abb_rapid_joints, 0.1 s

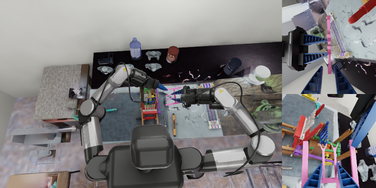R joints -79 -110 73 -110 21 -52 -19, 369 -203 238, 26 77 -58, 88 6 47, 26. L joints -92 33 -51 -60 -48 -71 81, 407 -151 269, -26 -84 -48, 42 35 -84, 20. Camera 21 -1 1133, 39 -1 -92, -6 -100 -2
T_ROB_R: MoveAbsJ [-78.5,-110.2,72.9,-110.1,21.4,-52.0,-18.9], vmax, fine, tool0;
T_ROB_R: g_MoveTo 25.7;
T_ROB_L: MoveAbsJ [-91.7,32.9,-51.4,-60.5,-47.7,-71.2,80.6], vmax, fine, tool0;
T_ROB_L: g_MoveTo 20.3;

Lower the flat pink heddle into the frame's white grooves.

T_ROB_R: g_MoveTo 0.0;
T_ROB_L: MoveAbsJ [-91.5,32.7,-51.5,-60.4,-47.7,-71.2,80.5], vmax, fine, tool0;
T_ROB_L: g_MoveTo 20.1;
